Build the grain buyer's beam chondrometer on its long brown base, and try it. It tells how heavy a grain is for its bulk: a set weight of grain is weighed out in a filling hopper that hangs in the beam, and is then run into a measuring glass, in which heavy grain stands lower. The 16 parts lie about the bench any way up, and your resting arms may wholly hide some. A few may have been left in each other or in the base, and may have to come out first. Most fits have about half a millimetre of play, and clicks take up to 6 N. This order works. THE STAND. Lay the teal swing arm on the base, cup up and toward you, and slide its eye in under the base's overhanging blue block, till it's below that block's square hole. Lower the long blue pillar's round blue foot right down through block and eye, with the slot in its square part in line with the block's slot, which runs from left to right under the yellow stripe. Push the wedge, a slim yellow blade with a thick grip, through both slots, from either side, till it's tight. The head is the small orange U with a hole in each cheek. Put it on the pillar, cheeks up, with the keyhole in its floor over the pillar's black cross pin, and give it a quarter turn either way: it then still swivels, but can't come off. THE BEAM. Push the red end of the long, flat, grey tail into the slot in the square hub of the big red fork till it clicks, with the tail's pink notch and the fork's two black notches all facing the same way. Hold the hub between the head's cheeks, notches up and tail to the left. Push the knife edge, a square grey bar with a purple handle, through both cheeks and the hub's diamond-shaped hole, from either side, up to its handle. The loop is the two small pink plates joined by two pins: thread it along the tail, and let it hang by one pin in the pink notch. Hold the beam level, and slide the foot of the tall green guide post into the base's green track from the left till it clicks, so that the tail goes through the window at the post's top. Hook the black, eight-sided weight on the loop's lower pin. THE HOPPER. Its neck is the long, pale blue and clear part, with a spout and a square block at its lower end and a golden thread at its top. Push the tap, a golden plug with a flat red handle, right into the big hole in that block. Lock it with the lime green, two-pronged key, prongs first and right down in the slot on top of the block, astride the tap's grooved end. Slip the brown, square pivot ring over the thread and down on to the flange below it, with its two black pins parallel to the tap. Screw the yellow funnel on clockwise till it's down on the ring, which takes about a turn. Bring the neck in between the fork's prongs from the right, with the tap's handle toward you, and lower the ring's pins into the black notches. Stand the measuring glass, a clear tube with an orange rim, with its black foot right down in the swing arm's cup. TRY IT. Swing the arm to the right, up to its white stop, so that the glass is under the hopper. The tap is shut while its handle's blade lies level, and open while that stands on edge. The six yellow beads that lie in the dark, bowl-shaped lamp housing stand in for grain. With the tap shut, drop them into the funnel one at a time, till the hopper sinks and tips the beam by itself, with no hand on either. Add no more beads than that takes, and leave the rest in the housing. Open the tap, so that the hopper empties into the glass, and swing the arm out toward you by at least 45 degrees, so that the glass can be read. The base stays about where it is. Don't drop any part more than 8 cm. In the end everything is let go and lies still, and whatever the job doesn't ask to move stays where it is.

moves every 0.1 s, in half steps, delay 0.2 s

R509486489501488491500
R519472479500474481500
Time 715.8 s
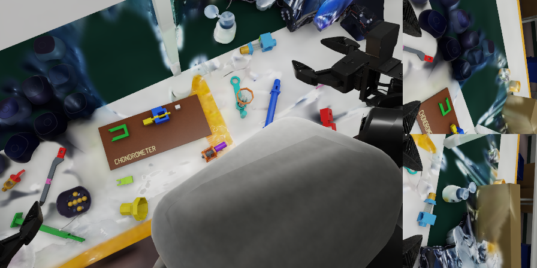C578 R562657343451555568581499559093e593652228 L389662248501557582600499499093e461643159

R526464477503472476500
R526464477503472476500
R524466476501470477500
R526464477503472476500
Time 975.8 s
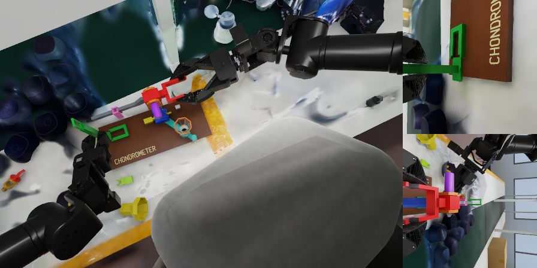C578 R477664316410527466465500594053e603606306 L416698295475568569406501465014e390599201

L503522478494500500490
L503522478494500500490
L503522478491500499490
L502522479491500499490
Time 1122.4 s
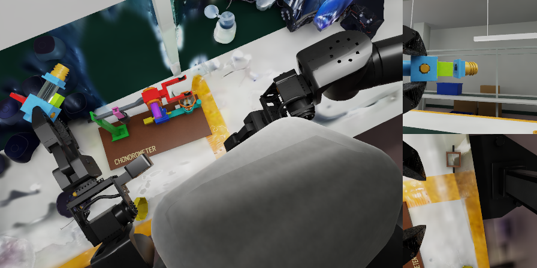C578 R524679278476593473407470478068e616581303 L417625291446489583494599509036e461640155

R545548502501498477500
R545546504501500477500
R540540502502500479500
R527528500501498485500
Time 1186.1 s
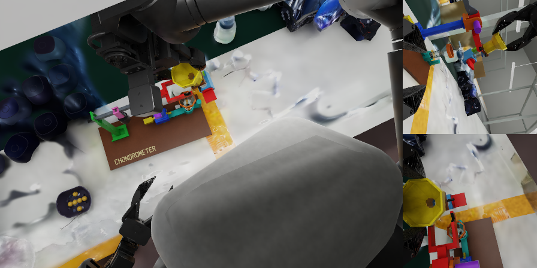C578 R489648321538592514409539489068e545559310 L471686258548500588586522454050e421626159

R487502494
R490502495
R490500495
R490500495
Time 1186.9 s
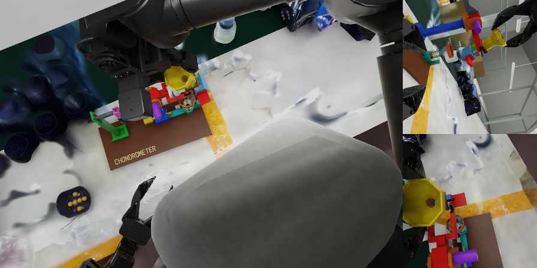C578 R485648319538592514409539489068e541560309 L471686258548500588586522454050e421626159

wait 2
R496502495497502505490
R491504492495502510490
R494504496494500514490
R499504498493500519490
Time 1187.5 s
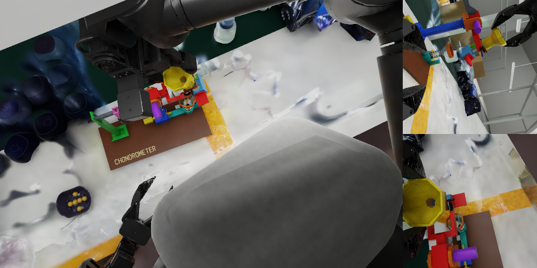C578 R484649319536593513408537489068e542560309 L471686258548500588586522454050e421626159

R503502501493500519490
R503500503493500519490
R503500503493500519490
R505500503495500518490
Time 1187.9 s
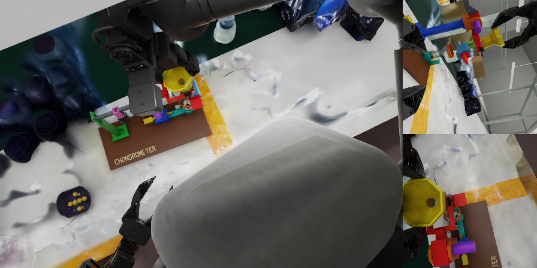C578 R484650318524597508404524488069e550560312 L471686258548500588586522454050e421626159

R507500502495500518490
R507500502493500519490
R507500502493500519490
R507500502493500517490
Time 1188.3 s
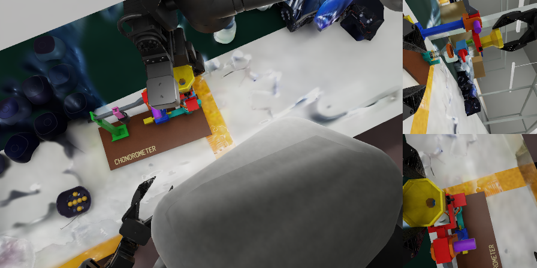C578 R485650319510599504401511487069e559560314 L471686258548500588586522454050e421626159

R504500501495500510490
hold
hold
hold
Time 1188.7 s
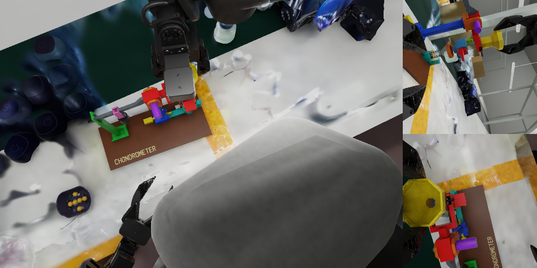C578 R486650319501600500401501487069e567561315 L471686258548500588586522454050e421626159

hold
R500500500501498502516
R500500500500498500516
R500500500500500500514
R500502500500500500507
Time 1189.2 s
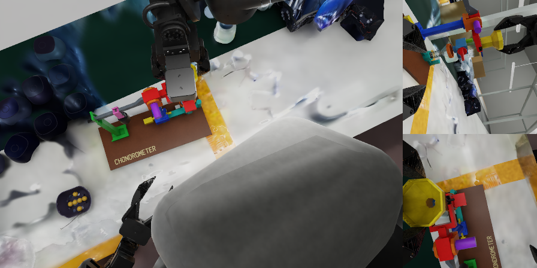C578 R486650319500600500401500486073e567561315 L471686258548500588586522454050e421626159

hold
hold
hold
hold
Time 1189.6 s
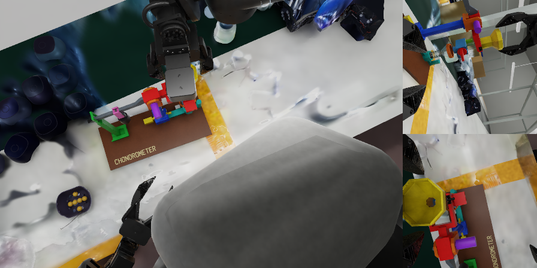C578 R485650319500600500401500486084e567561315 L471686258548500588586522454050e421626159

hold
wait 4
R500488500 L500500500500500500471
R500476500 L500500500500500500471
R498466501 L500500500500500500478
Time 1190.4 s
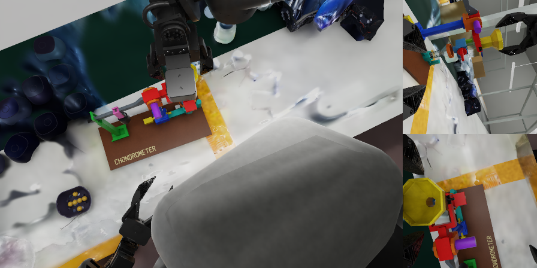C578 R486650319501600500401501486084e567561315 L471686258548500588586522454046e421626159

R499466503 L500500500500500500492
R499466503
R503466501500502506500
R502466499501504510500
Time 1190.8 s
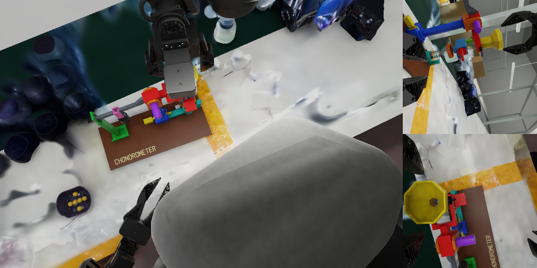C578 R486645319501600499401501486084e569559315 L471686258548500588586522454022e421626159

R503470497502504512500
R508478491501502523500
R514484491500504534500
R520488491499506536500
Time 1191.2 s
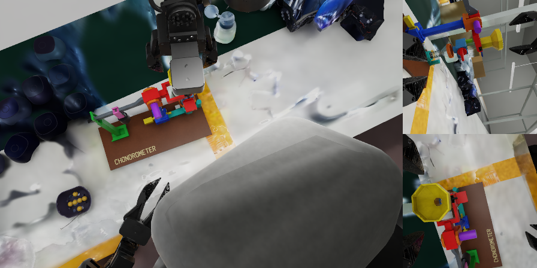C578 R486639318492600500401492488084e576558314 L471686258548500588586522454021e421626159

R519488488500506534500
R521490487500506534500
R520490485499506536500
R522494489498506534500
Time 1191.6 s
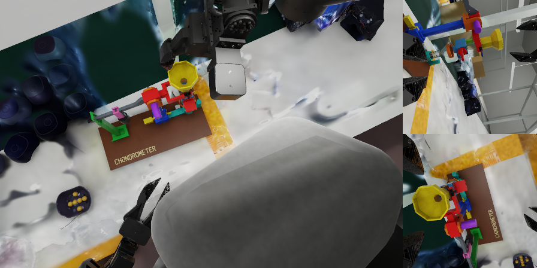C578 R489637317467594501406467492084e595561311 L471686258548500588586522454021e421626159

R521494487500506534500
R521494487498506534500
R521496487498506534500
R520508489500506532500
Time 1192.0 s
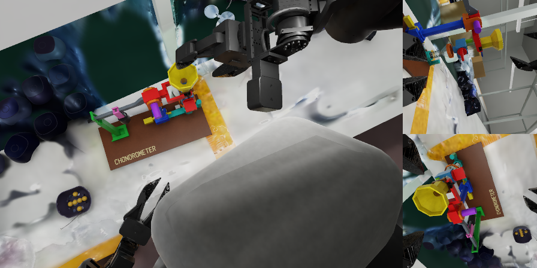C578 R492634315446584503416446494084e612567304 L471686258548500588586522454021e421626159

R519520486497506530500
R515520489496504520500
R514524491498504513500
R509524495500502515500
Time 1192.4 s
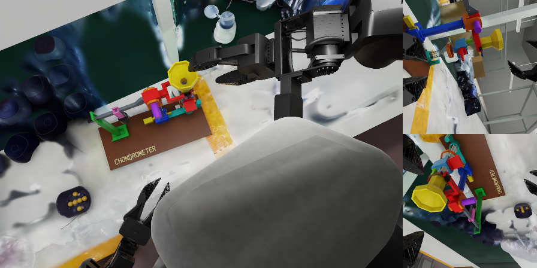C578 R496635313426567505433426498084e627577293 L471686258548500588586522454021e421626159

R510532493499502515500
R511532494498504513500
R511528496497504511500
R509526495499502511500
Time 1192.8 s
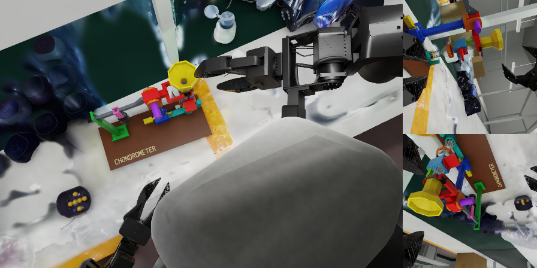C578 R497639312419559507441419498084e631581288 L471686258548500588586522454021e421626159

R508528498499502511500
R510532497497504511500
R510532497497504511500
R510532497499504511500
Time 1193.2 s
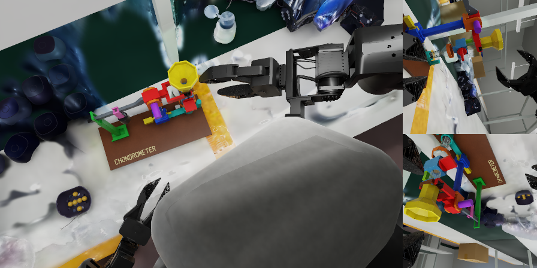C578 R498645311414550508450413499084e633584285 L471686258548500588586522454021e421626159

R508526499499502509500
R510528499499502509500
R508530499499504511500
R509534495497504511500
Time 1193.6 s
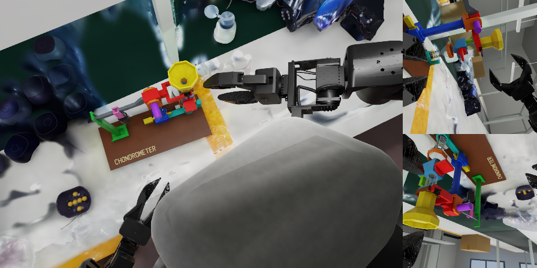C578 R500650310410542509458409500084e634586284 L471686258548500588586522454021e421626159

R509532495499502511500
R510534497499502511500
R508528498499502509500
R508528498499502509500
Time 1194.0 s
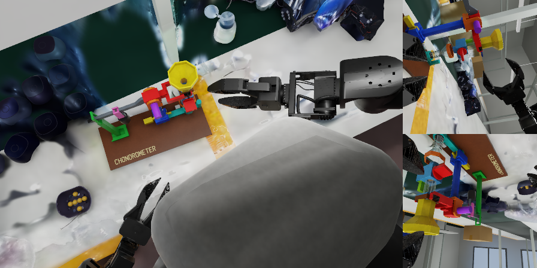C578 R501655309406533511466406501084e634588284 L471686258548500588586522454021e421626159

R508528498499502511500
R509534495499502511500
R507534496499502511500
R507534496499502511500
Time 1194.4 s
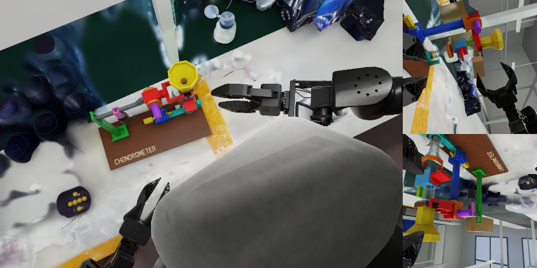C578 R502660309404525512475403501084e632590287 L471686258548500588586522454021e421626159

R508528498501502508500
R507530496499502509500
R507530496499502511500
R509534495499502509500
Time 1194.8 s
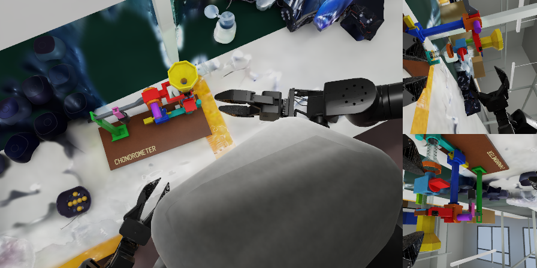C578 R503665308402517513483401502084e629594290 L471686258548500588586522454021e421626159

R507530496499502509500
R506526498501502508500
R506526498501502508500
R506522498500502506500
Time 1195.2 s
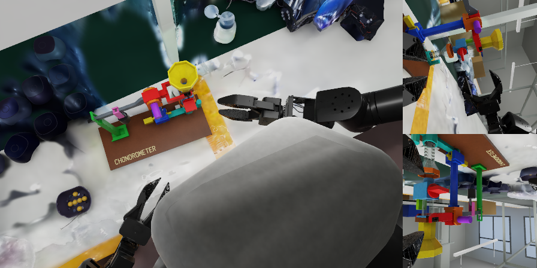C578 R505670307401509514491400502084e625598293 L471686258548500588586522454021e421626159

R504520499499502504500
R504516499500502506500
R504516499500502506500
R503514501
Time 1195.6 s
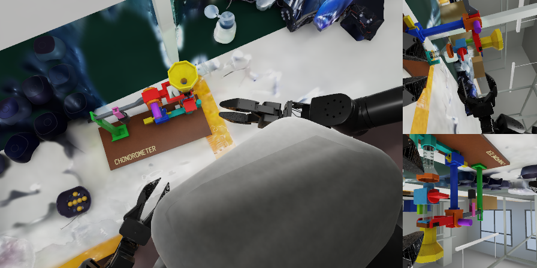C578 R506674307401503515497400502084e622602294 L471686258548500588586522454021e421626159

R501512502499500504500
R501510504
R503512501499502504500e497516497
R501508502e496516495
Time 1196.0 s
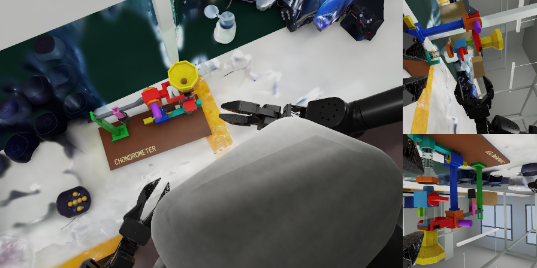C578 R506676306401500516501400502084e620605295 L471686258548500588586522454021e421626159

R500508500499500503500
R500506500501500504500
R501508502
R501510502501502504500
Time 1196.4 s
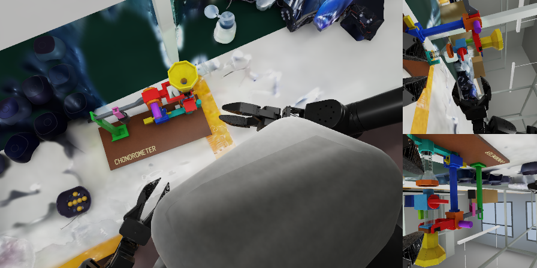C578 R507678306401497516503400503084e619607295 L471686258548500588586522454021e421626159

R501508504
R501510502499502503500
R501506504499502504500
R501508502
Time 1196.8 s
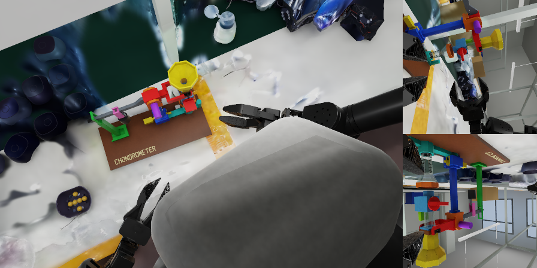C578 R507680306402495517505400502084e617609295 L471686258548500588586522454021e421626159

R501508502501500502500
R499502503
R499500504
hold
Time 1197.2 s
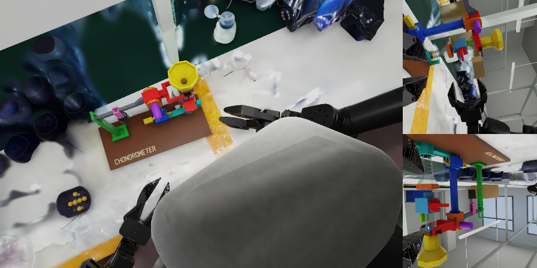C578 R508681306402493517508400502084e616611295 L471686258548500588586522454021e421626159

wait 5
L503496501503502501500e499500503
L513490506505510503500e491502511
L525480511508522506500e482502523
L535472512514534510500e473502534
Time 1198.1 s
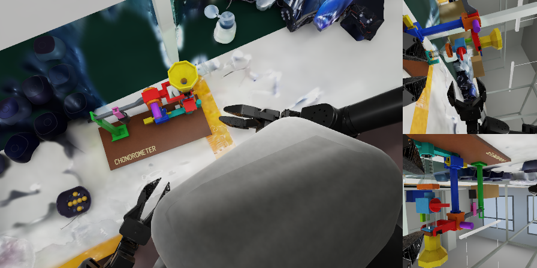C578 R508681306402492517508400502084e616611295 L472686259549499587585523453021e421627160

L542466512518542515500e466502544
L544468505519550521500e458496551
L538470494521556527500e454490559
L526478483523560533500e451484562
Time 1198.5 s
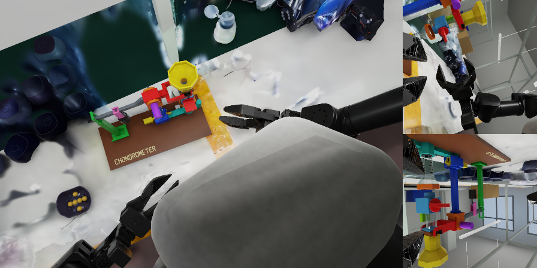C578 R508681306402492517508400502084e616611295 L480681260570497571567535435021e415627167

L509490474523562539500e449474565
L486502469521562546500e449464563
L457514465519562553500e449454558
L430522464518560557500e453448555
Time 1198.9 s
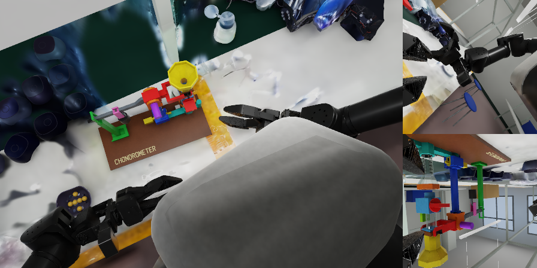C578 R508681306402492517508400502084e616611295 L485678255594510534522558421021e406623179

L400526469516556562500e456440548
L373526478514550565500e462436537
L353518486512544565500e467432527
L338508491511538568500e474432517
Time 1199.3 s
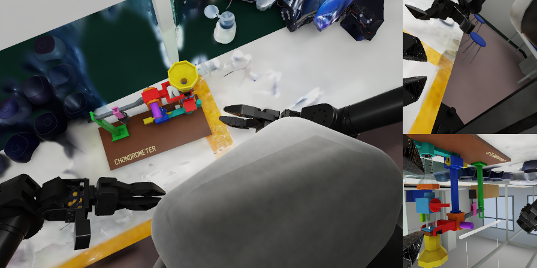C578 R508681306402492517508400502084e616611295 L468684247587549496462562431021e396612189

L331496497511532566500e479434507
L332482501509526560500e484440501
L339470503506520557500e490446495
L354464503504514551500e493452490
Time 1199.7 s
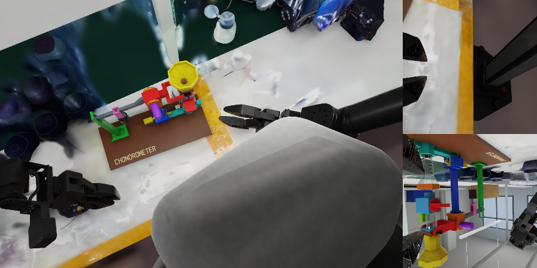C578 R508681306402492517508400502084e616611295 L435685245552584481421538451021e391600192

L376460500505510542500e496460487
L401464498503508535500e498470486
L428470498502506527500e499480490
L462482500502502514500e499488492
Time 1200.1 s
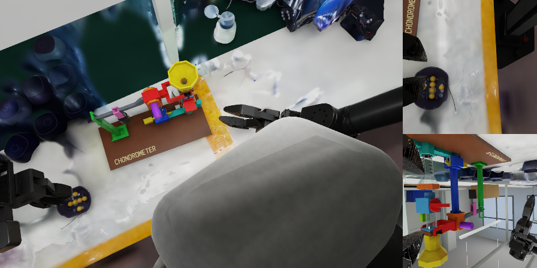C578 R508681306402492517508400502084e616611295 L406678244518596480409509461021e390591191

L482492497500500506500e501494496
L495498497
hold
hold
